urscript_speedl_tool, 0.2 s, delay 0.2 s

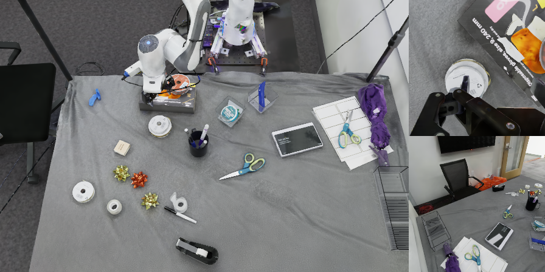R -170 1262 800, 1 100 -1, 77 0 64, 88. Camera 1381, 1 90 45, 100 -1 0

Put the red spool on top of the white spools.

speedl(in_tool([0.130, 0.130, -0.002, 0.00, 0.00, 0.00]), a=5)
rq_move(0)
